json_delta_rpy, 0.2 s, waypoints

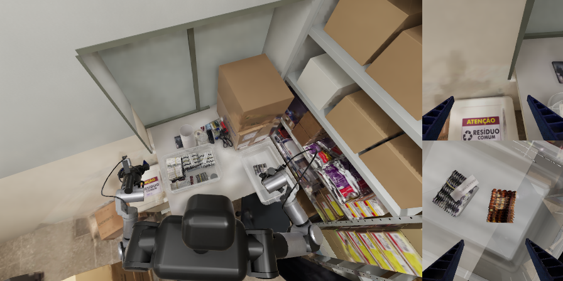R 328 -384 131, 28 -21 -94, -62 -79 -1, 87. L 389 431 212, 78 30 -55, 35 -94 -1, 103. Camera 45 -31 1277, 43 1 -90, 4 -100 0

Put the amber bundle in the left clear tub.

{"right": {"position": {"x": -3.7, "y": -6.3, "z": -3.0}, "rotation": {"roll": -0.5, "pitch": 0.1, "yaw": -1.5}, "grip": 0.83}, "left": {"position": {"x": 0.1, "y": -0.2, "z": 0.1}}}
